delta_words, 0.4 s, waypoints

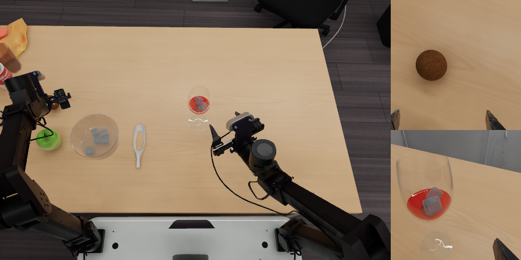R 101 736 354, -47 21 86, 87 0 48, 88. L -475 775 439, -24 78 58, 93 1 37, 71. Camera 904, 1 91 40, 100 -1 0

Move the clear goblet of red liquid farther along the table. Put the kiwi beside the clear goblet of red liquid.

R left 29 up 1 away 11 tipnear 1 ccw 5 tipright 1 L left 29 down 6 away 4 tipaway 2 ccw 3 open 1
